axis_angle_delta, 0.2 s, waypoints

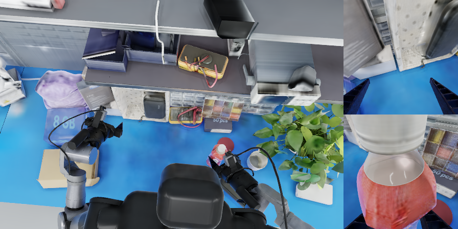R 323 -162 164, 73 54 -42, 59 -81 -2, 61. L 437 324 192, 79 -19 -59, -27 -96 -4, 103. Camera -11 15 1320, 40 3 -91, 8 -100 1

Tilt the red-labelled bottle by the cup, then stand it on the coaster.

right position: 0.5 -2.1 0.2; rotation: 0.30 0.09 -0.95 3.6; gripper: 2.1
